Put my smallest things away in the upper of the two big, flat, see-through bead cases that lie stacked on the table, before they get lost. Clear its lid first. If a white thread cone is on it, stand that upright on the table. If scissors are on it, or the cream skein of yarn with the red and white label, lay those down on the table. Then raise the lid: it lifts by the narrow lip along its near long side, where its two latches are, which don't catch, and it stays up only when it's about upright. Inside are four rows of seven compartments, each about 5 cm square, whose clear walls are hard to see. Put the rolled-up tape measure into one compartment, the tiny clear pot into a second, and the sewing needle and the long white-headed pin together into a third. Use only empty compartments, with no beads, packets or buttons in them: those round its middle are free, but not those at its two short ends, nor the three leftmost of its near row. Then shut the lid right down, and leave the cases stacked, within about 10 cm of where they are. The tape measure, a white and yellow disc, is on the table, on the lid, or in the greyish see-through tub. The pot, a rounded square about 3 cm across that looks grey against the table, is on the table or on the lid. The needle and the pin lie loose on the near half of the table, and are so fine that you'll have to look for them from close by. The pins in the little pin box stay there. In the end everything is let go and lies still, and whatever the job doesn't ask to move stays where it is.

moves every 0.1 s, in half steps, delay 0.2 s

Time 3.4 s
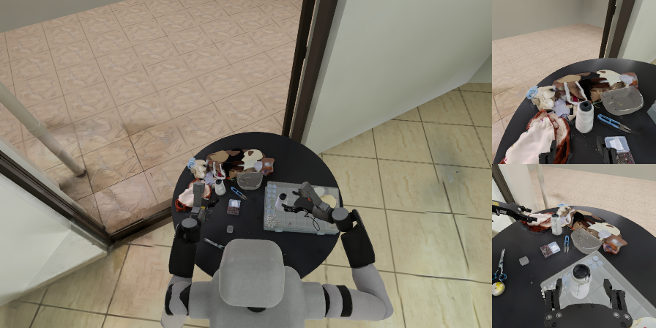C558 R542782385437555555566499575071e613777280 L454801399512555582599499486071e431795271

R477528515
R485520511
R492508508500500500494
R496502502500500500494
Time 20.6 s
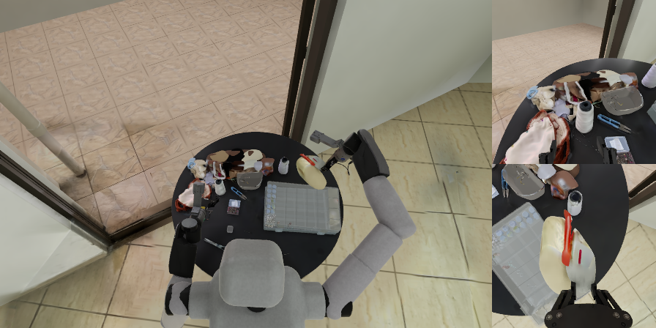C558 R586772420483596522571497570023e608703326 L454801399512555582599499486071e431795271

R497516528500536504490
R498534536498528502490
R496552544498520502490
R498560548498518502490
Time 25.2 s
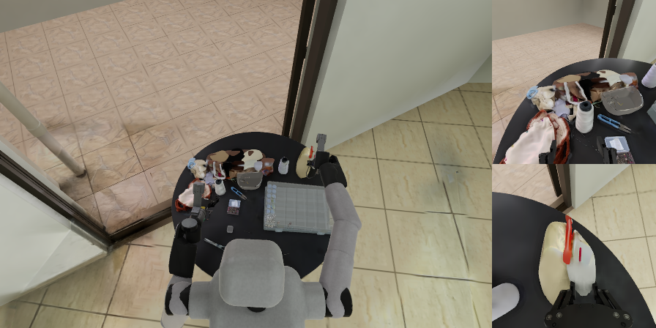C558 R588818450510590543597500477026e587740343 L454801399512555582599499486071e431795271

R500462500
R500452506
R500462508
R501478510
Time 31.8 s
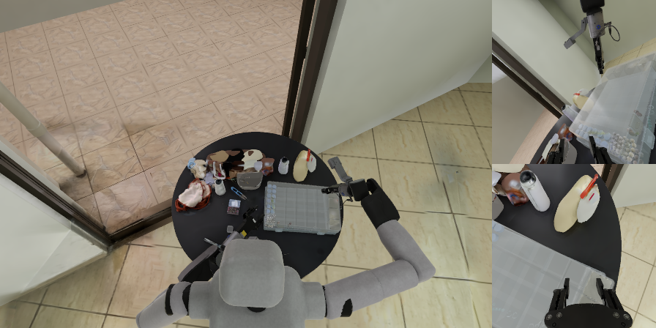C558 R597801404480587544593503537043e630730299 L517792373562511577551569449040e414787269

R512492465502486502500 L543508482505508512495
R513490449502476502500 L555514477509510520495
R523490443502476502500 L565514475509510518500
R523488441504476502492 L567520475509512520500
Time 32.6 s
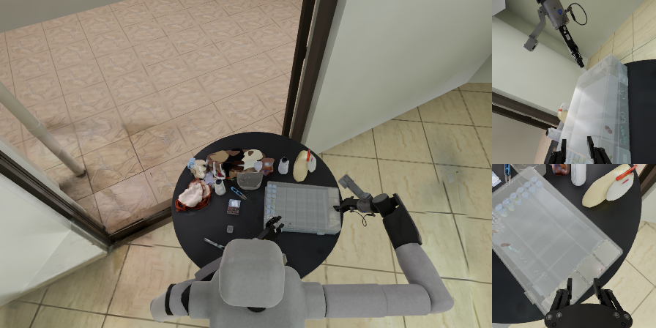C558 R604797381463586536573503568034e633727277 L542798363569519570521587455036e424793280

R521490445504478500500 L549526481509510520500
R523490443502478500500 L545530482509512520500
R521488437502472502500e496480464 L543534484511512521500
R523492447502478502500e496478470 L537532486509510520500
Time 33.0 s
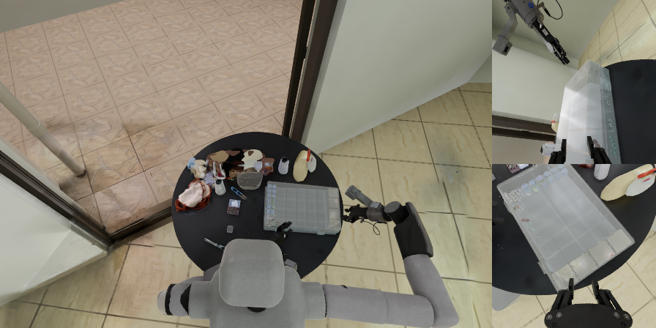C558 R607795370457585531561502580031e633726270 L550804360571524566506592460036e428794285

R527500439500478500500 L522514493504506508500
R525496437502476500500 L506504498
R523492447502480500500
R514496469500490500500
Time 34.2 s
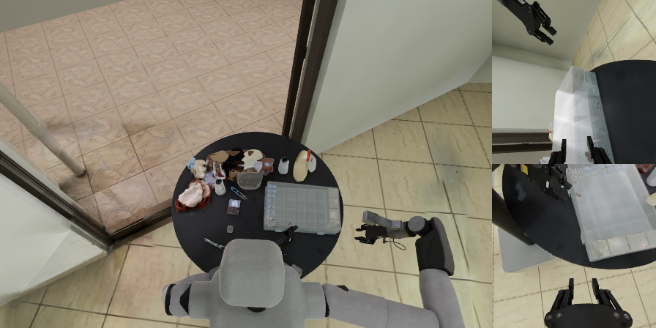C558 R615792347447583517531500595031e631720260 L555808358572527564497593464036e430794289

R505498488500496500500e498478502
R507502484
R505502488498496500500
R502500496
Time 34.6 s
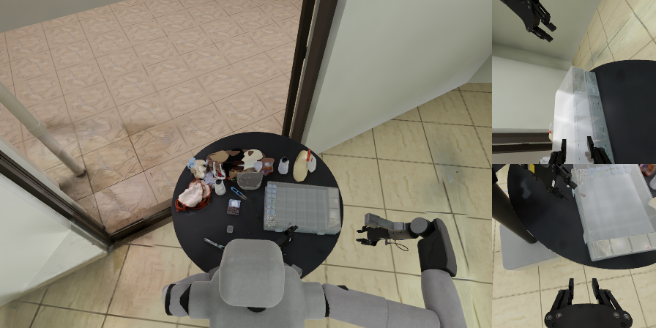C558 R616791345446583516528500596031e631718260 L555808358572527564497593464036e430794289

hold
hold
hold
hold
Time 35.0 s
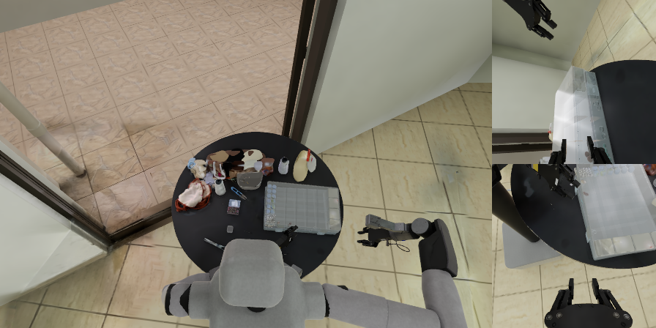C558 R616791344446583515527500596031e631717260 L555808358572527564497593464036e430794290

L503504520
L504508540
L502498546
L502492534
L501482518
L500474508
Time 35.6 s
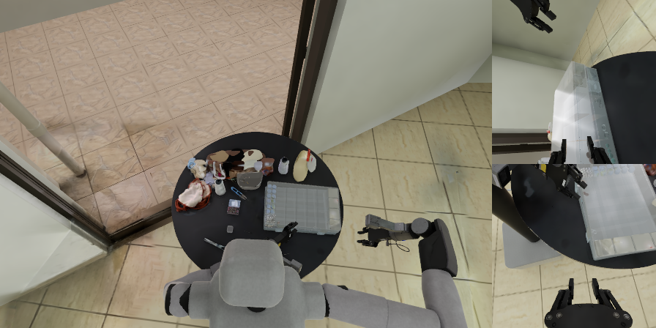C558 R616791345446583515527500596031e631717260 L556809364572527564497593463036e432794292

L500462506
L500456508
L501438516
L501420522
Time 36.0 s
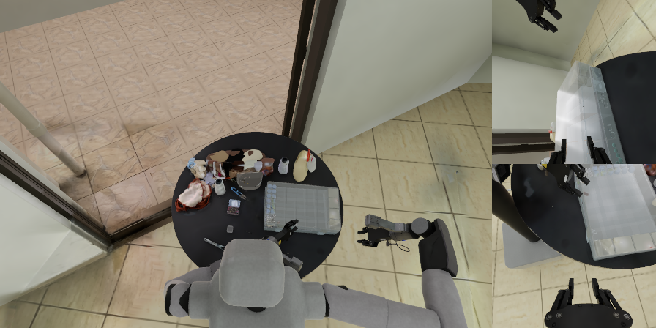C558 R616791345446583515527500596031e631717260 L556804364572528563496593463036e432794295

L504396534
L504386542502500498500
L507384556498500498500
L507388566494498498500
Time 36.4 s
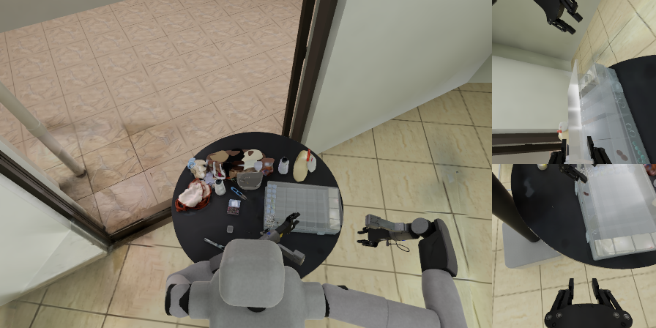C558 R616791345446583515527500596031e631717260 L556789369572530563495592462036e435792303

L508394578492498498500
L508404586492498498500
L507416598492498498500
L509426602490498501500
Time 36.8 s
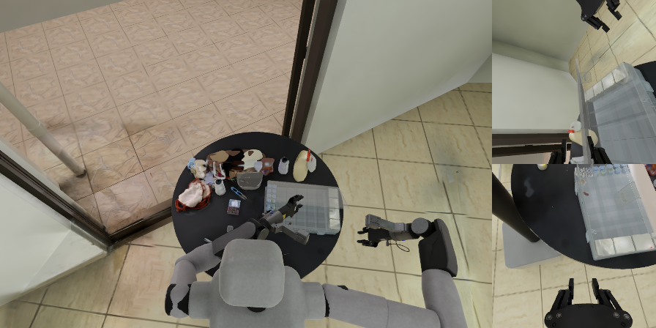C558 R616791345446583515527500596031e631717260 L558771383572536560495589454036e443786317

L507444592492498500500
L506454580494498500500e519444557
L506466572492498500500e513442553
L502472548
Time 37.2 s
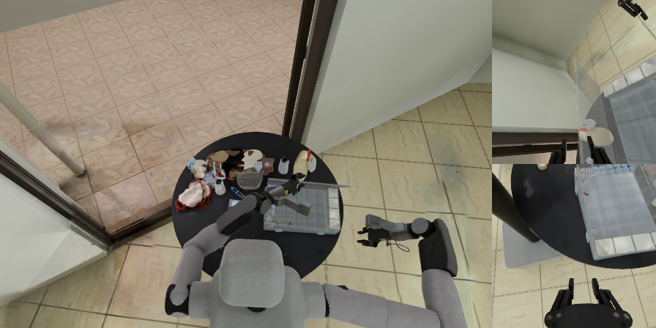C558 R616791345446583515527500596031e631717260 L560761400572541556494584447036e450777329

L504480548496498500500
L507484560492500500500
L506480574492500500500e516442539
L504484546e502454530
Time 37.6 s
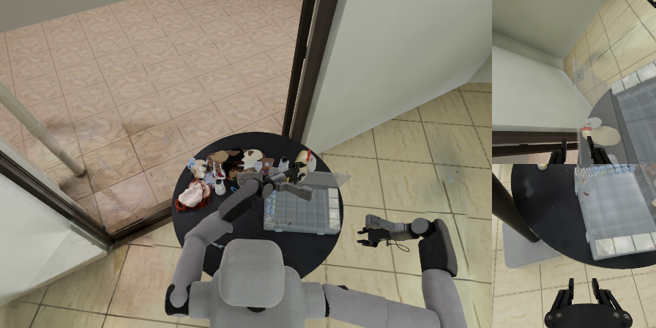C558 R616791345446583515527500596031e631717260 L561758411571544555494582443036e452768336

L500484540496498502500
L504486542492500502500
L501474514
L497472482e483480511
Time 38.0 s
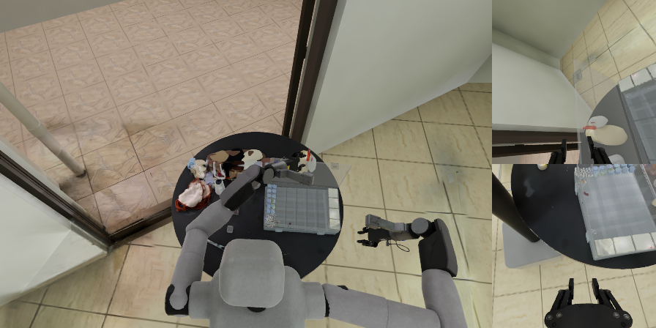C558 R616791345446583515527500596031e631717260 L562755421571548552493578438036e454760342

L498476470e474484509
L495482478
L499484480
L499486482
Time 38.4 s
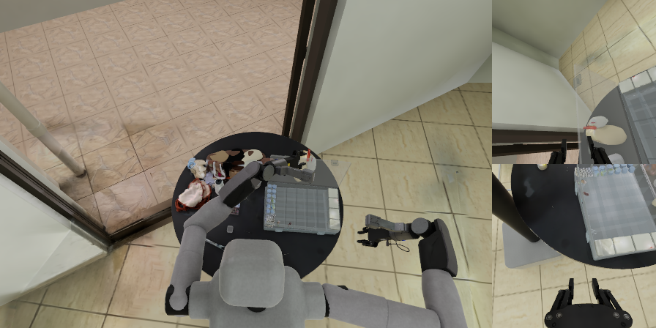C558 R616791345446583515527500596031e631717260 L561752417571547552493578438036e452757343

L499488484
L499490486e484486507
L499490486e482482507
L497488488
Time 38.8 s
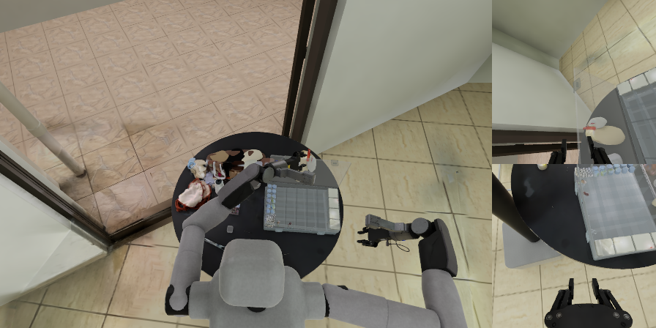C558 R616791345446583515527500596031e631717260 L561750414571547552494578438036e451757343

L500492492
L500496496
hold
L502496498
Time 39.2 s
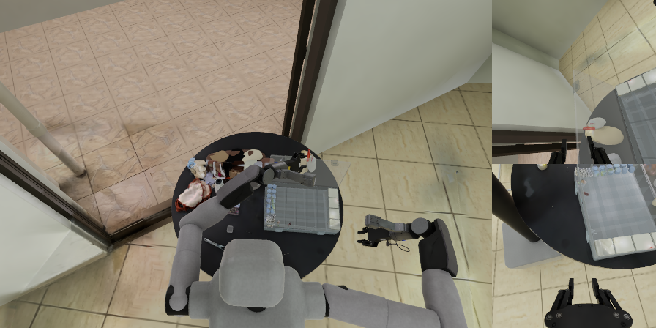C558 R616791345446583515527500596031e631717260 L561749413571547552493578438036e448756344

L502496498
L502496498
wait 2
L483516481498500500500
L466532462496500500500
L456546456494500502500
L468534470
L468532470496500500500
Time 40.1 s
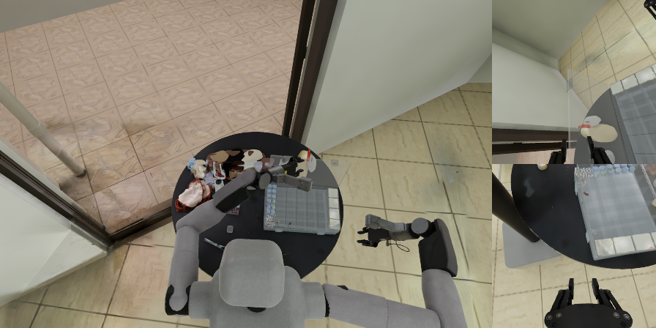C558 R616791345446583515527500596031e631717260 L556753406571549551493577437036e443759341

L460538462494498500500
L454544458494498500500
L468530470
L467530472496500500507
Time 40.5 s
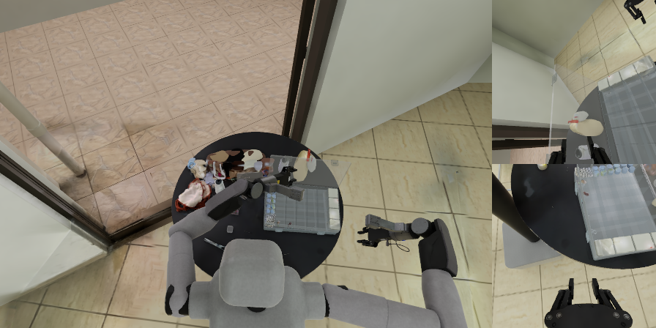C558 R616791345446583515527500596031e631717260 L548760399570551550493575434036e435764337

L460534464496500502507
L454542458494500502500
L468530470
L467530472496498500500
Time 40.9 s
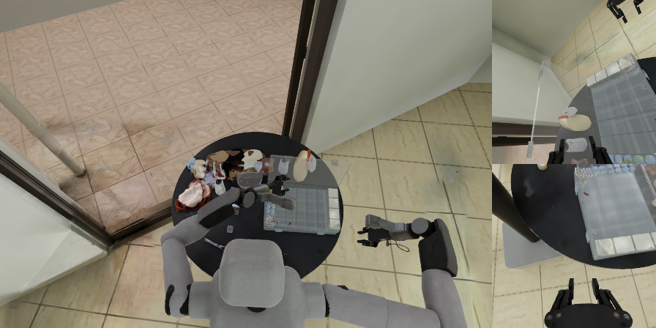C558 R616791345446583515527500596031e631717260 L541767391570553548492573432042e428768331

L460534464496498500500
L454542456494500502500
L466530470
L468530472492500500507
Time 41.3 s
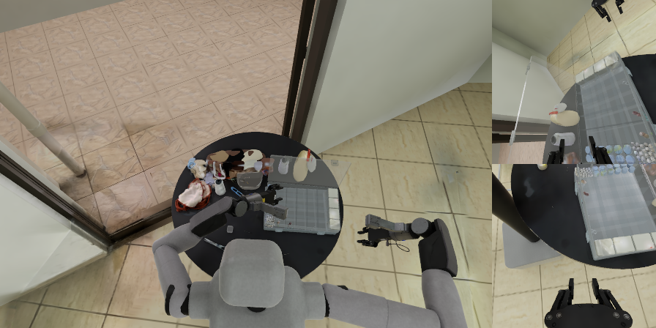C558 R616791345446583515527500596031e631717260 L534774384569555547491571430042e420771324

L460536464488500503507
L454542458486498505500
L466528470490498503500
L468530470486500503500
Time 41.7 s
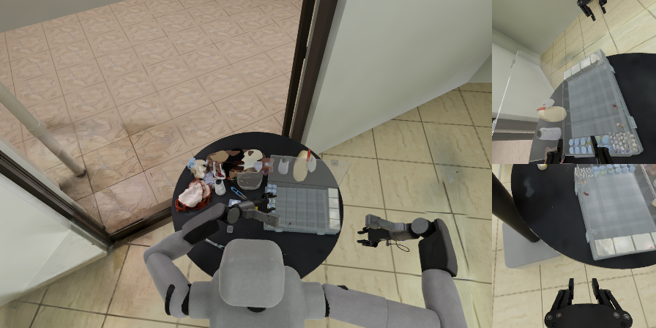C558 R616791345446583515527500596031e631717260 L527781377568559542490565425049e413772317

L460536464480500505500
L454542460478500507500
L467528472486498505500
L467528472486498503507
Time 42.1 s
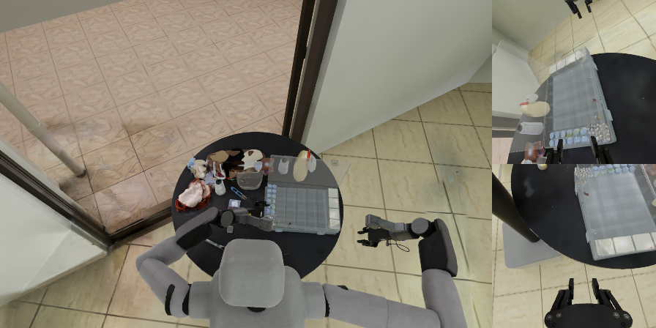C558 R616791345446583515527500596030e631717260 L520788369567566534487555417049e407772312

L460536462480500505507
L452542458478500507500e464482470
L467528474486500505500
L467528474486498505500
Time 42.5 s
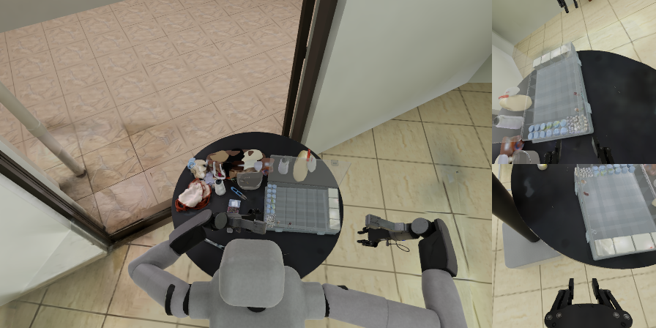C558 R616791345446583515527500596030e631717260 L512795361564573524486542410055e401770305

L460536462480500505500
L454542456476500507500
L467530472484498505500
L467530474486498505500
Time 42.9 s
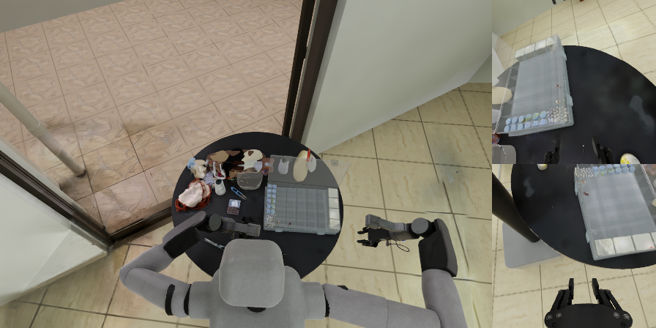C558 R616791345446583515527500596030e631717260 L505801354562577514484530406055e397767301

L460536462480500505500
L456538458478500505500
L465530474484498505500
L469526480486498505500e482474491
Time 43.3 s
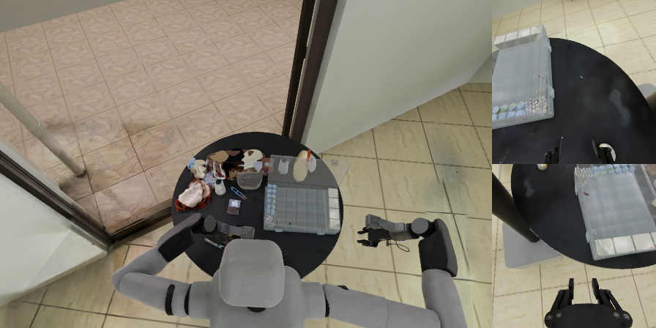C558 R616791345446583515527500596030e631717260 L498807346560580504483517403055e393764297

L473524479488500505500e484474493
L473524483490500505500
L479518483490500503500
L481516487492500502500
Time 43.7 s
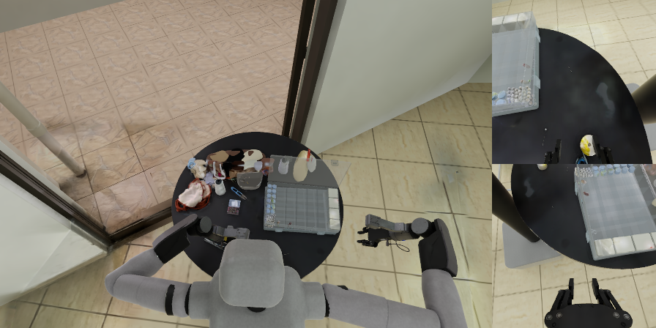C558 R616791345446583515527500596030e631717260 L494812342558582497483509402055e390760294

L486514491494500502500
L488512491494498502500
L488512491494498502500
L488512491e492484500
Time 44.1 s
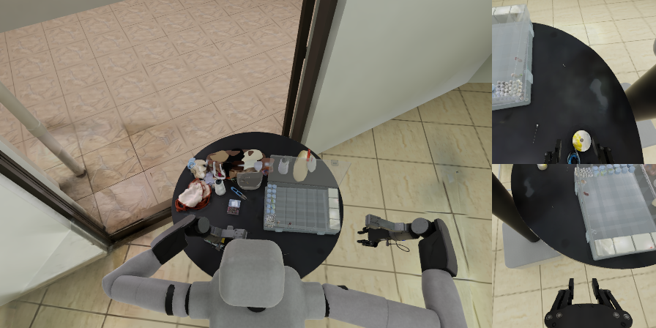C558 R616791345446583515527500596030e631717260 L491814339557582493483504402055e389759293

L488510491496500502500e492482502
L490508497
L496504500
L496502502
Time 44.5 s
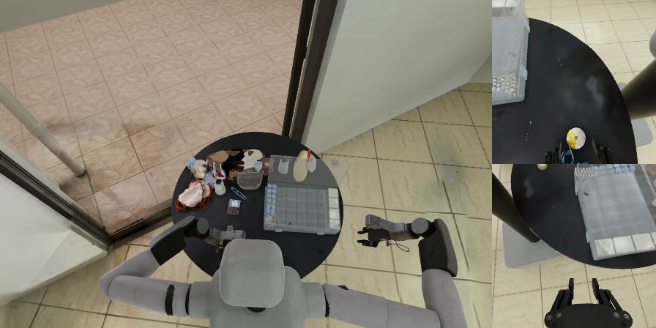C558 R616791345446583515527500596030e631717260 L489816337556582491483501401055e388757292

hold
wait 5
L504524500
L510548499
L514550493
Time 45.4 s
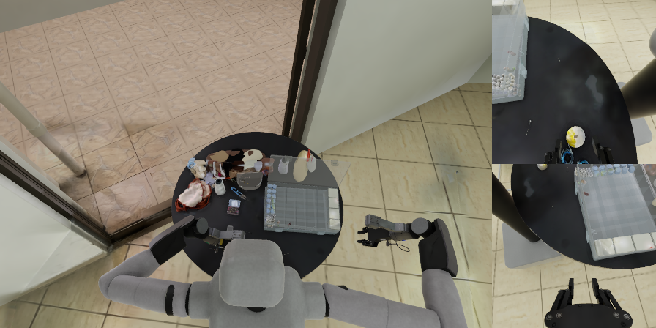C558 R616791345446583515527500596030e631717260 L489818338556583492483502401055e388757292

L512542493
L510530495
L510524495
L506512496498500500494
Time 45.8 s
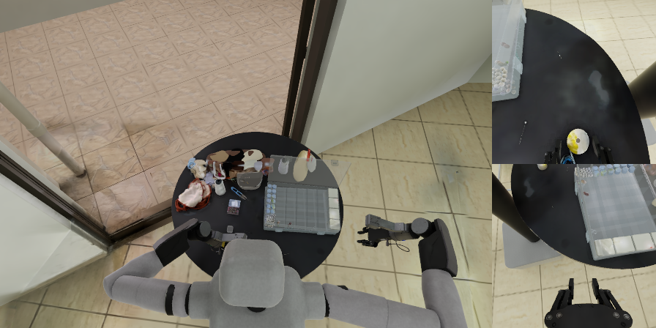C558 R616791345446583515527500596030e631717260 L491826338555583491483501401055e390761293

L504504496498500500494
L502502498498500500488
L502502498498500500488
L502500498500500500488
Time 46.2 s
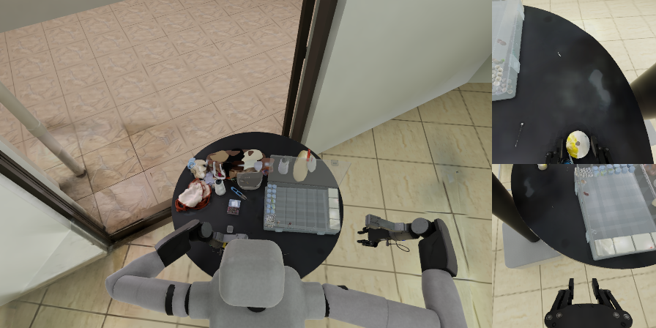C558 R616791345446583515527500596030e631717260 L491828337555583491483500401044e391762293

L502500498500500500488
L502500498500500500488
L502500498500500500488
L502500498500500500494
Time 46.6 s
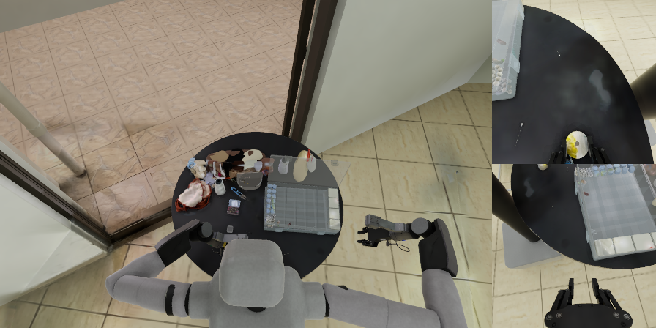C558 R616791345446583515527500596030e631717260 L491828337555583491483500401035e391762293

L500500498500500500494
L500484500500500500494
L500466500500500500504
L500454504
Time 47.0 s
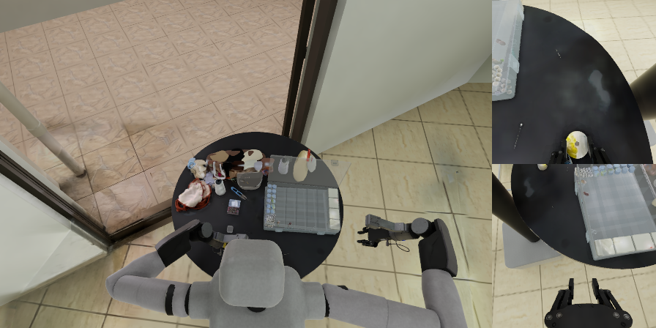C558 R616791345446583515527500596030e631717260 L492827336555583490483499401035e391762293

L498454506
L498472506
L498488506
L498496502
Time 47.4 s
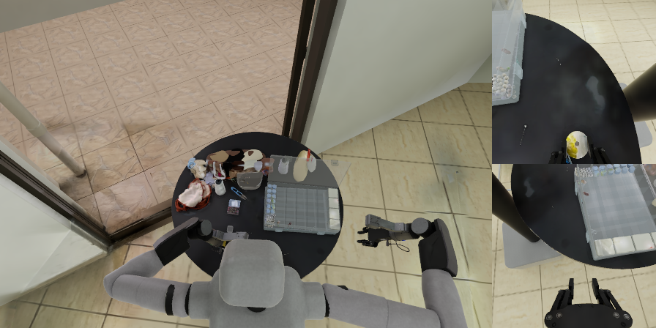C558 R616791345446583515527500596030e631717260 L492820337555583490483500401035e390760294

L498498502
L498498504
L498498504
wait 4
L525468525
L551438549500498500500
L561440561
L557460555
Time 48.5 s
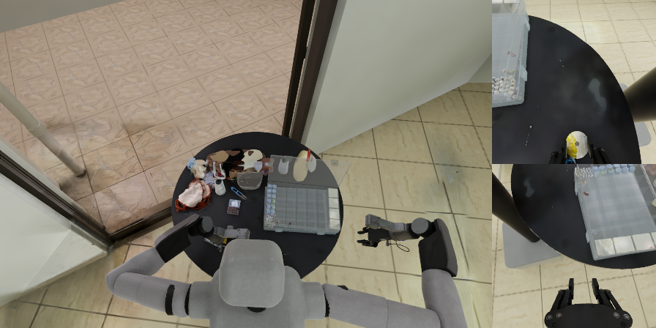C558 R616791345446583515527500596030e631717260 L496813341555583490484499401035e393762299

L553470549502498498500e538496570
L536480530e519484549
L532486534
L544486542
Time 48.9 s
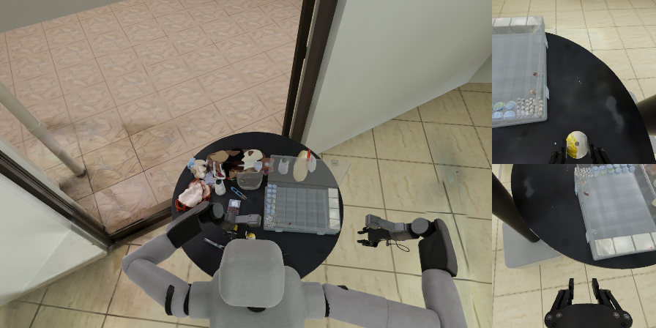C558 R616791345446583515527500596030e631717260 L506806352556582492485500401035e402764314

L553482549
L536488532e528484545
L536490532500498500500e528478545
L542492544
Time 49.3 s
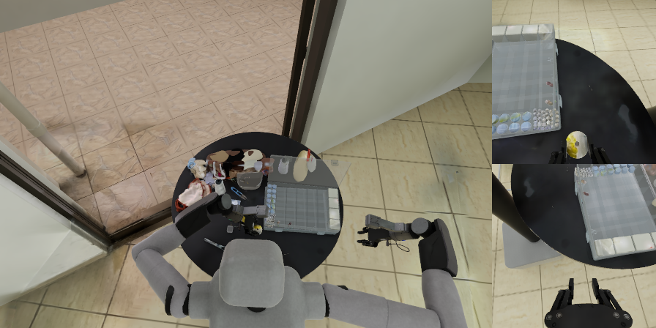C558 R616791345446583515527500596030e631717260 L515803359557582492486500401035e409763323

L553490551
L536494532
L538496532500498502500
L546498542e544478542
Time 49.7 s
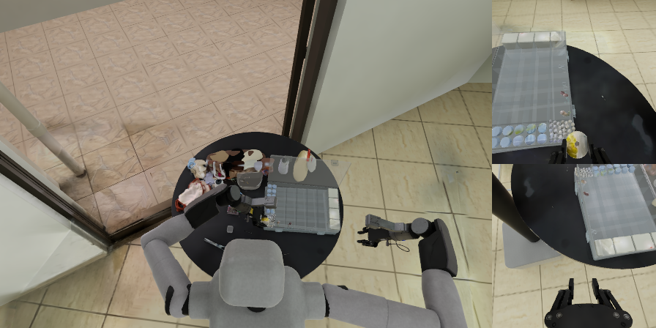C558 R616791345446583515527500596030e631717260 L523802368556582493487500401035e417759332

L555496549e552472545
L534498536
L536498532
L540500538500498500500
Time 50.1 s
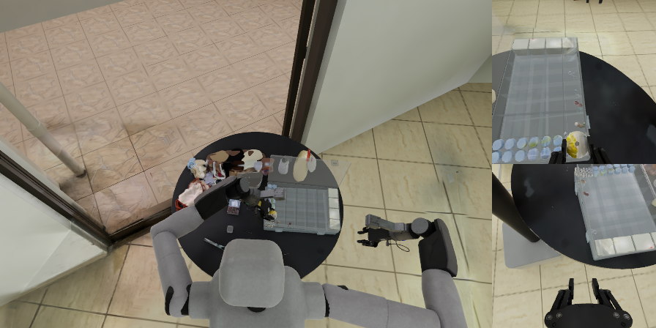C558 R616791345446583515527500596030e631717260 L530801375556583493488500401035e425757337

L540500536
L533502528
L525502521e525480517
L517510513e515484511
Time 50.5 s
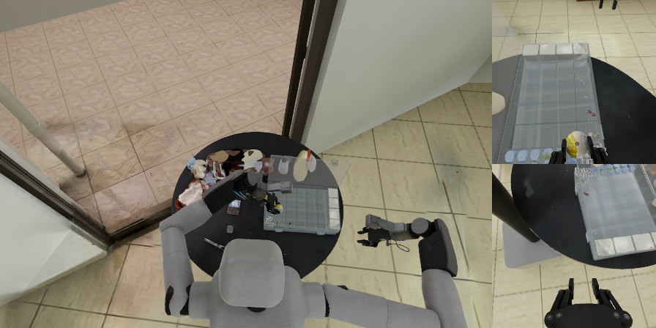C558 R616791345446583515527500596030e631717260 L538801383556582494489500401035e432755341

L507518512
L506520504
L506518502
L506518502
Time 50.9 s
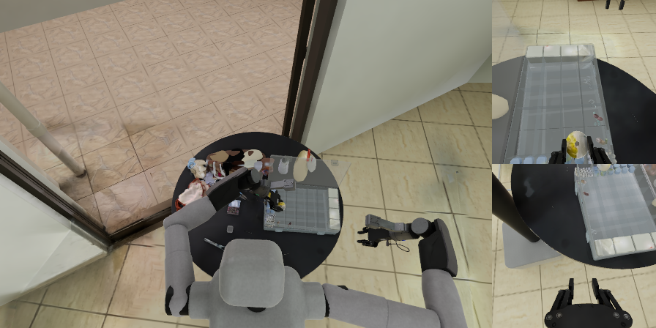C558 R616791345446583515527500596030e631717260 L540803385556582494489500401035e435753343

L506518502
L506518502
L504514500
L502508500
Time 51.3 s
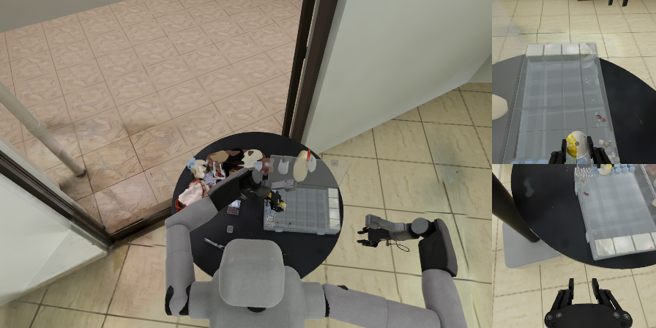C558 R616791345446583515527500596030e631717260 L541805386556582494489500401035e436754343

L502506498
L502504498
L502504498
L502504498
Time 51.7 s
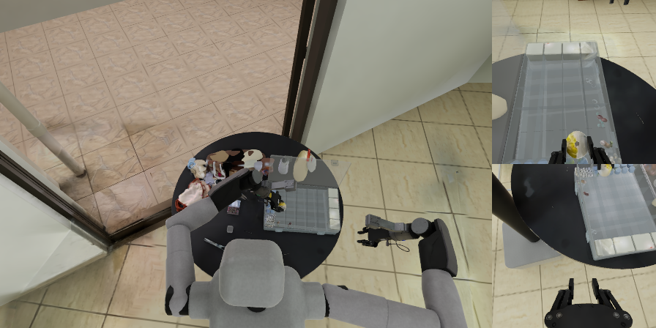C558 R616791345446583515527500596030e631717260 L541806386556583494488500401035e437754343

L502504498
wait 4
R470500496502492504500 L498506502
R440500493502484506500 L496512504
R427502492502482506500 L496514504
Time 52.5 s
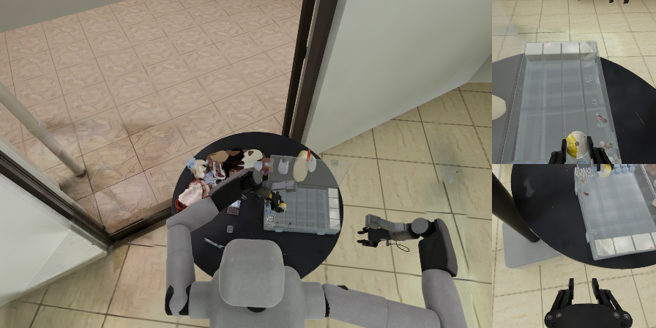C558 R614791344445582514525499597030e631717260 L541807386556583494488500401035e437755342

R454500496502488504500 L498510502
R452502494502490504493e498482508 L500506500
R438504493502488506493e499480510 L500504500
R427510484498484504500 L500504500
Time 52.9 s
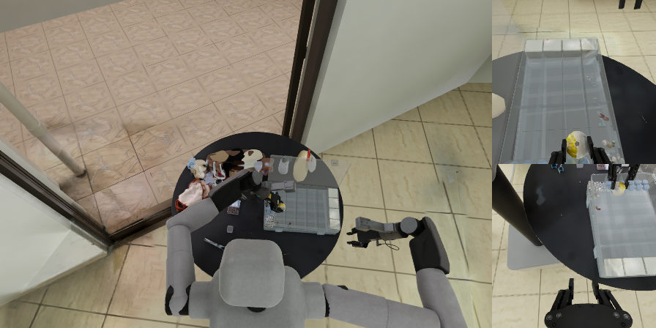C558 R601791344440579511514498599026e631717261 L541809386556583494488500401035e437755342

R451506490500490502500
R450506495502490504500 L500502500500498500514
R438512493502490504500 L500500500500498500511
R425514490500486506500 L500498498500500500507
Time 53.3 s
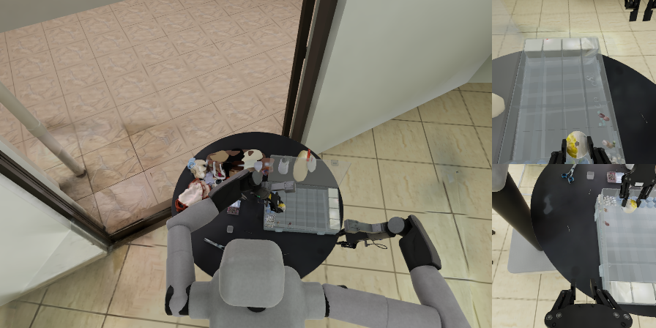C558 R589793342438578507507497600024e631715263 L541810386556583494489500401042e437756342

R449508491500490504500e503494518
R452514492500492492494e501492516
R441522489499490480494
R427520490501486480500
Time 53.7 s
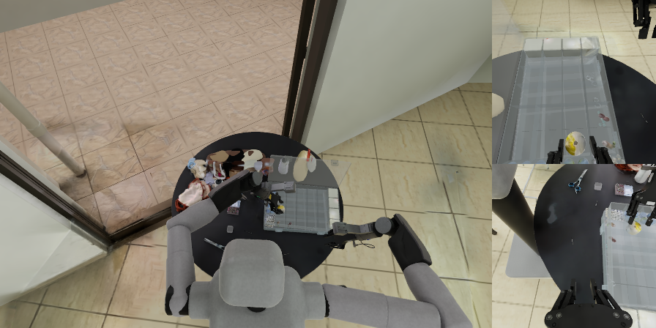C558 R580795341439579503501497600022e632716266 L541810386556583494489500401045e437756342

R427522492501486480500
R427526492501486480500
R427526492503486480500
R431532492503486480500 L496480500e492482506
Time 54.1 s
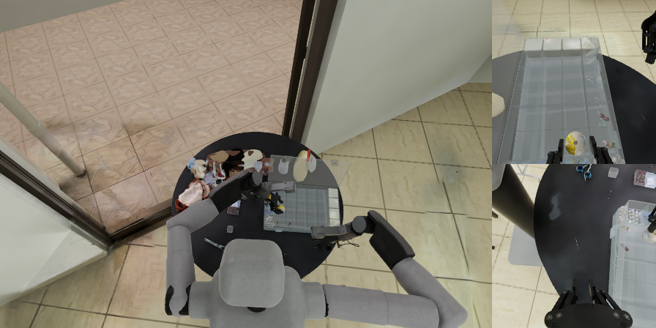C558 R565802340455589499492497600019e633722274 L541809386556583494489500401045e437755342

R433538491501486480500 L494458498e486472509
R435538489499486482500 L492452500
R441542491501486482500 L467474490
R447550491501486482500 L441492483
